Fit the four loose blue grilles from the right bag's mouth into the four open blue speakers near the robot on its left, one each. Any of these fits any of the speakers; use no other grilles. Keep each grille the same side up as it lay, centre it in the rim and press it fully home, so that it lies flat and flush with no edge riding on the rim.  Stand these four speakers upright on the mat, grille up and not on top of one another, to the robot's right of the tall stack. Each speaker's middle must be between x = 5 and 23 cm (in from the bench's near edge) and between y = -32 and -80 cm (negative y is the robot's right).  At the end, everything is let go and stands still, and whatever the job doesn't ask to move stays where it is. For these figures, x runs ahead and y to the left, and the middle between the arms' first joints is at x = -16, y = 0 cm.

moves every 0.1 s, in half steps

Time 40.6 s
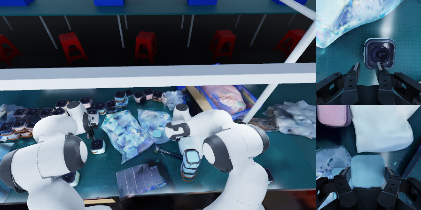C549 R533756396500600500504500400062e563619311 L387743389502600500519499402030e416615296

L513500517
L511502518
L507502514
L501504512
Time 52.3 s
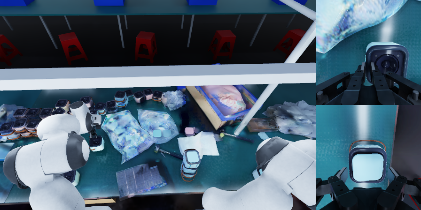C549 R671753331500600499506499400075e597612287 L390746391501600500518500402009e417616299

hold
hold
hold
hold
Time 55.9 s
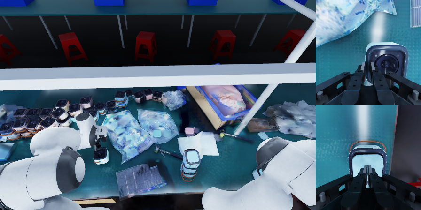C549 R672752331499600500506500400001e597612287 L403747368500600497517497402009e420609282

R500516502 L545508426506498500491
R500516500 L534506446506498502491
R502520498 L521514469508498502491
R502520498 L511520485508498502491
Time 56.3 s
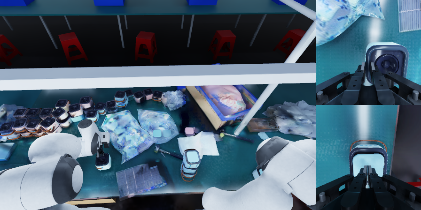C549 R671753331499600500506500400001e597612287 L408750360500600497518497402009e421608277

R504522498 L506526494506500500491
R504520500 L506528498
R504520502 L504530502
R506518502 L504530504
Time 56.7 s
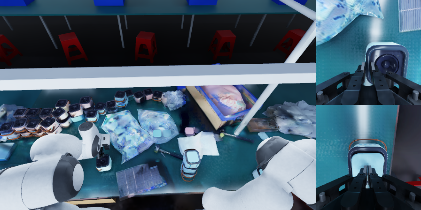C549 R671754331498600500506500400001e598612288 L408752359500600498518498402009e421608279

R506518502 L504528504
R508522502 L504526504
R508526502 L506524504
R508528502 L506520504
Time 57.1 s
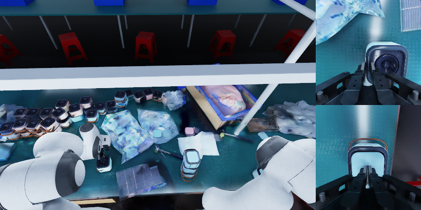C549 R671755331498600500506500400001e598613288 L408755359500600498518498402009e421609281

R508524502 L506514504
R508522500 L506510504
R508522500 L506508506
R508522500 L504506506
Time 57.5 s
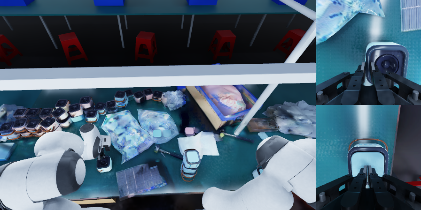C549 R671755331498600500506500400001e599613289 L408756359499600498517498402009e421609282

R508522500 L506506506
R508520502 L506506504
R506518502 L506506500
R500500500500500500499 L500500500500500500491
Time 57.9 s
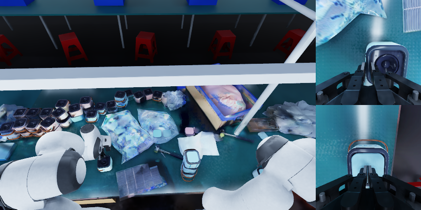C549 R671756331498600500506500400001e599613290 L408757360499600499517499402009e421609283

L500500500
hold
hold
R496470502500500500529 L498496502500500500521
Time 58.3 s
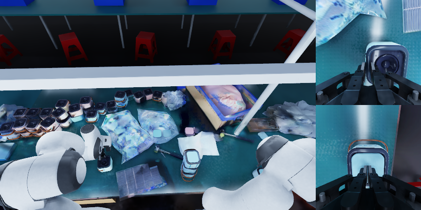C549 R671756331498600500506500400001e599613289 L409757360499600499517499402009e421610283

R492442506500500500529 L498496500500500500521
R490430506500500500529 L498494500500500500521
R463424520500500500515 L498492500500500500510
R437428531 L498490502
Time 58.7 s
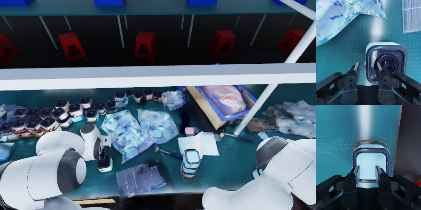C549 R671751333498600501506501400030e597612287 L409757360499600499517499402030e421609283

R416434540 L498486500
R423448528 L498486500
R417460526496496496500 L496468498
R415468522496494496500 L494452496
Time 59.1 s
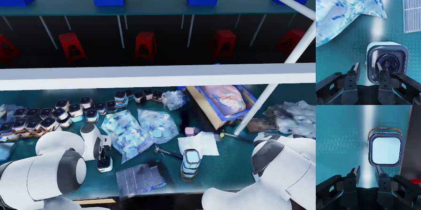C549 R662746342497600502508502400030e592610284 L409756360499600500517500402030e421609282

R407472526496492496500 L492436492
R421474518496492496500 L490438490
R419472520496492496500 L465444480
R419472522496490496500 L440452467
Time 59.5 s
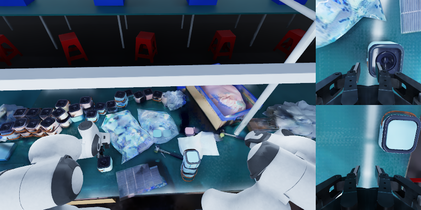C549 R651746348497600501513502401030e588609283 L408749361500600500518500402030e421608276

R413470526496488496500 L418458456
R425472517496490496500 L426466455
R423472520496490494500 L422476450
R421470520498490494500 L419482446
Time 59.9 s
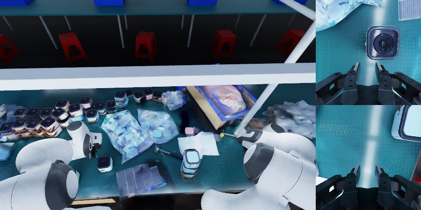C549 R642745355497600501519502402030e586609283 L399745358501600500519500402030e420607271

R415470524498488494500 L413488442
R429472515498490494500 L426490449
R427472517496490494500 L423490447
R427472517496490494500 L422488448498504502500
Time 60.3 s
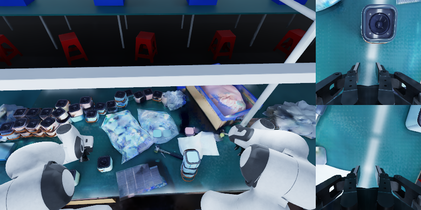C549 R630744362497600501526502404030e583608284 L386745352501600501519500402030e418607269

R419472524496490494500 L415488444
R435472517498492494500 L430488449
R433470521498492494500 L425488447
R433468523498490494500 L424488449
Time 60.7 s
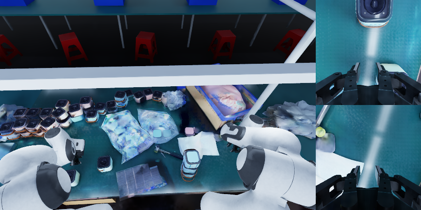C549 R619743368497600501532502405030e581608284 L375745347501600501518501402030e417607267

R427468531498490494500 L415488446496506502500
R439468525498492494500 L428488455496504502500
R437470529498492494500 L430486457
R435472531498492494500 L432488461
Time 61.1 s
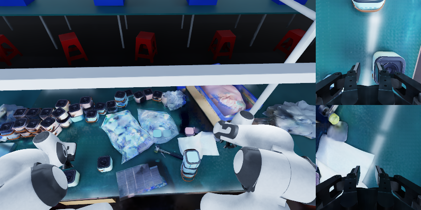C549 R609742375497600501539502408030e579608285 L365744342501600502518502402030e415607266

R430472535496490494500 L430490459496504502500
R443476529496492494500 L440492463496504502500
R441480533496492494500 L457496470494504502500
R442484537496492494500 L473498479494504500500
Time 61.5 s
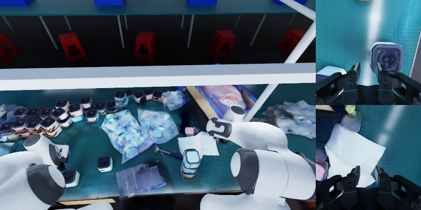C549 R598739380497600502545503411030e578608286 L359743339500600503517503402030e415607265

R442488539496492494500 L485498485492504500500
R448492536496492494500 L487500487492504500500
R455494532496494494500 L487500487492502500500
R467494526494496494500 L487500487494502502500
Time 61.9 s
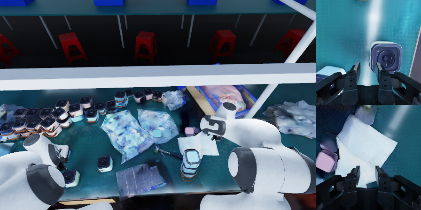C549 R589738386497600502550503413030e577609288 L358743338501600502516502401030e415607265

R477494521494498494500 L487500489494502502500
R483492517496498494500 L490502490
R487492513496500492500 L494502494
R488492511496500492500 L496502498
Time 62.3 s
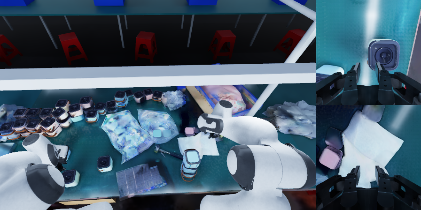C549 R585738389496600502552503415030e577610291 L357743337500600500515500401030e414607265

R490492508496500492500
R490492508496500492500
R492492508496500492500
R496492504496500492500
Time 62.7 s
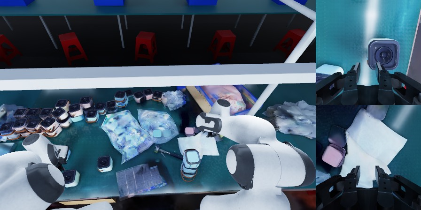C549 R583738391496600502553503415030e577610292 L357743337500600500515500401030e414607266

R502494502496502492500
R506494500496502492500
R508494498496504492500
R508492498496502492500
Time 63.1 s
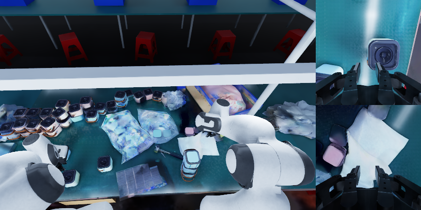C549 R582738391496600501554503416030e577610292 L357743337500600499516499401030e414607266

R508492496496502492500
R508492498498502492500
R506494498500502494500
R506496498
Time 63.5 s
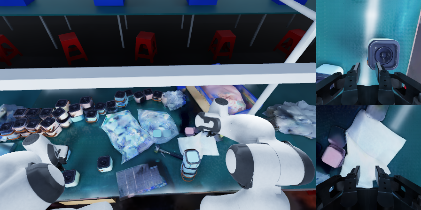C549 R583737391499600500553501415030e576610292 L357743337500600499516499401030e414607266

R506498496
R504498496
R502498496
R500498496
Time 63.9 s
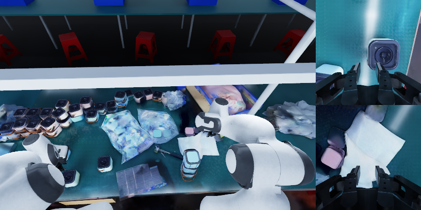C549 R583737391500600500553500415030e576610292 L357743337500600499516499401030e414607266

R498498496
R498498496
R500498496
R500498496
R500498496
R500498496
R500498496
R488498503500498498500e498500500
R451496520500488498500e493504512
R392494543500474498500e483510533
R317494567498458500500e471520555
R244496582498444500500e454530580
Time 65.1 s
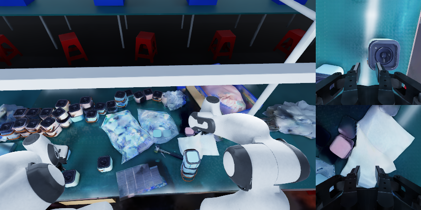C549 R568735395501600501564500423030e573611294 L357743337500600499516499401030e414607266

R295506570496456500500e464530578
R255518561496450500500e448542594
R216528541496440500500e429554603
R279528534496454500500e442548589
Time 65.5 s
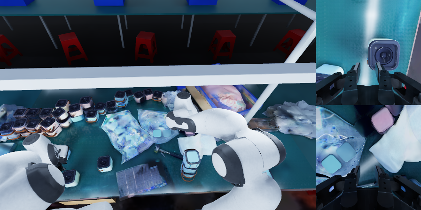C549 R529733400502600502583500444030e565614301 L357743337500600499516499401030e414607266

R220530505494446500500e416558588
R178530467494438500500e394570579
R251526475496452500500e413560564
R213528435496446502500e392570553
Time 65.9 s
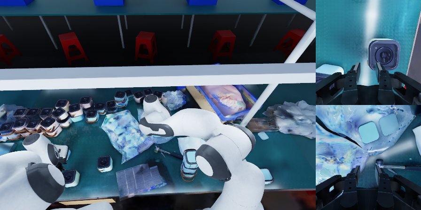C549 R486735392502600502596499470030e552620308 L357743337500600500516500401030e414607266

R201532398496442502500e380578540
R278530422496458502500e405566534
R263532389494454502500e395572523
R274534370496454500500e392576511
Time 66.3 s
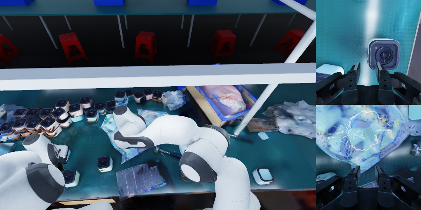C549 R449737373501600502600499496030e538627308 L357743337500600500516500401030e414607266

R281532358496454500500e392578501
R307532363496460502500e402574497
R361530402494474502500e424562500
R422526460494486500500e454548510
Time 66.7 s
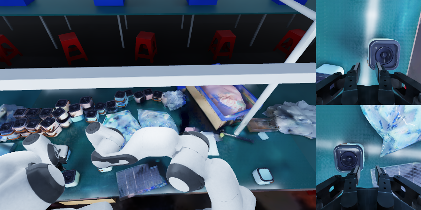C549 R423739350501600502599499516030e526633305 L357743337500600500516500401030e414607266

R464520506496496500500
R485516529
R491514526
R489514519
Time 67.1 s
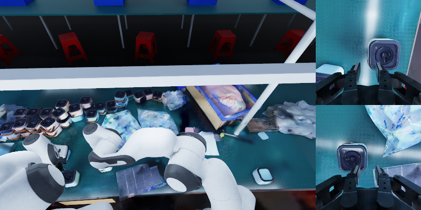C549 R422739351501600502599499516030e524635305 L357743337500600500516500401030e414607266

R486514511
R486514507
R488512503
R492506500
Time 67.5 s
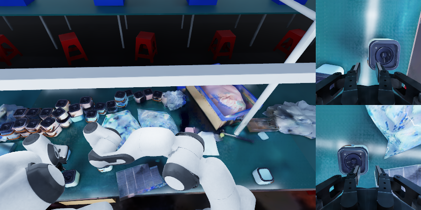C549 R420741352501600501599499516030e523637307 L357743337500600500516500401030e414607266

hold
R500496500
R502494498
R504496498
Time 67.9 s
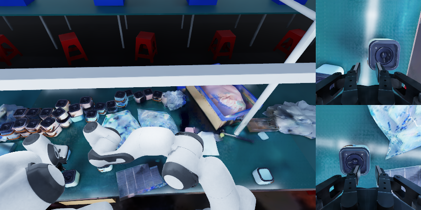C549 R419741352500600500599500517030e523638308 L357743337500600500516500401030e414607266

R504498498
R504498498
R506498498
R504498498
R504498498
R504498498
R504522498
R504542496
R502554496
R498562498
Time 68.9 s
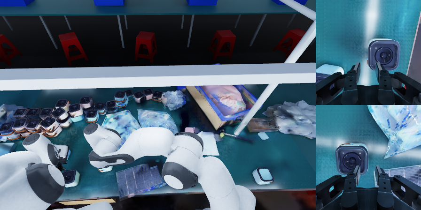C549 R421745351502600499598498518030e523638308 L357743337500600500516500401030e414607266

R492560502
R490554504
R490546506
R490538506
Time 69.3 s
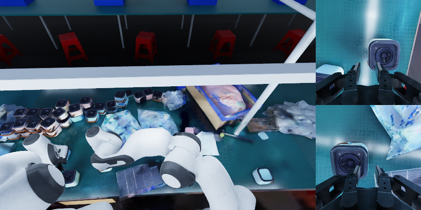C549 R421751351502600499598498518030e521641309 L357743337500600500516500401030e414607266

R490532506
R490530506
R490530506
R490532506
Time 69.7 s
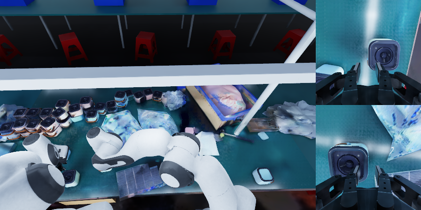C549 R421753351502600498598498518030e521642310 L357743337500600500516500401030e414607266

R490526506
R490522506
R490518506
R490514506
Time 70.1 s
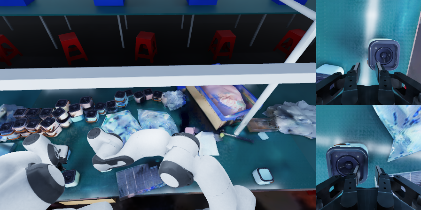C549 R421755351502600498598498519030e520643310 L357743337500600500516500401030e414607266

R490514506
R492512504
R494510500
R496506498
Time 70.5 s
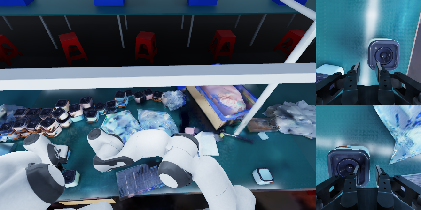C549 R420757352501600500598500517030e520644310 L357743337500600500516500401030e414607266

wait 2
R500496502
R502496504
R502496502
R500496502
R500496500
R500496500
R500496500
R500496500
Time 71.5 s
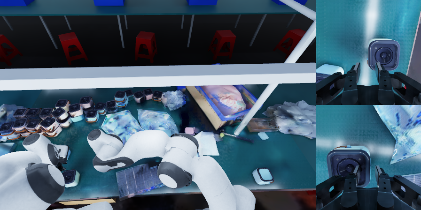C549 R420757351501600500599499517030e519644310 L357743337500600500516500401030e414607266

R500496500500498500470
R500496500500498500470
R502496500498498500471
R502498500498500500487
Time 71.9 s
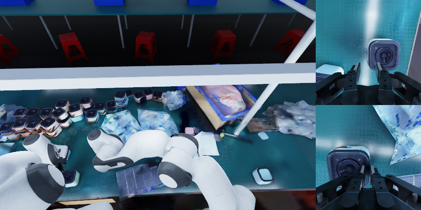C549 R420757352501600500599499517009e519644310 L357743337500600500516500401030e414607266

R502498498498500500491
R502498498498500500491
R502498498498500500491
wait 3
R500498496
R500468496
R502438496
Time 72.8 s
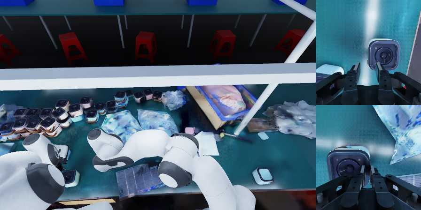C549 R420757352500600500599500517009e519644310 L357743337500600500516500401030e414607266

R506400498
R512368499
R522352499
R532350497
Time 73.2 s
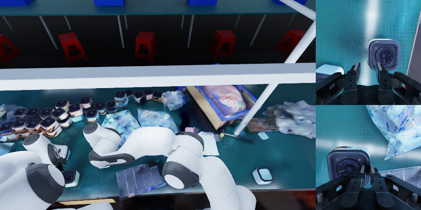C549 R420742353501600501599499517009e523638308 L357743337500600500516500401030e414607266

R542370494
R550390492
R541436488
R529472487
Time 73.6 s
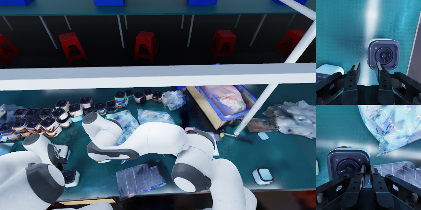C549 R425723354501600502599499517009e530629304 L357743337500600500516500401030e414607266

R517496483
R509508484494498500491
R505506486494498502491
R503502488
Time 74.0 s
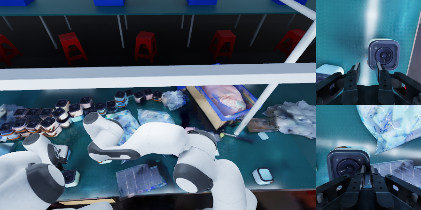C549 R427723353502600501598498517009e531628303 L357743337500600500516500401030e414607266

R502498492
R502496498
R502494500
R500496502
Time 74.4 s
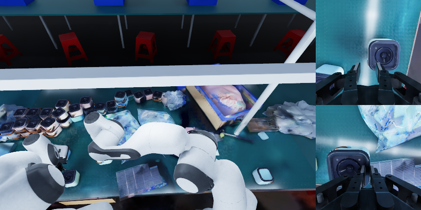C549 R427722352500600499598500518009e532627303 L357743337500600500516500401030e414607266

hold
hold
hold
hold
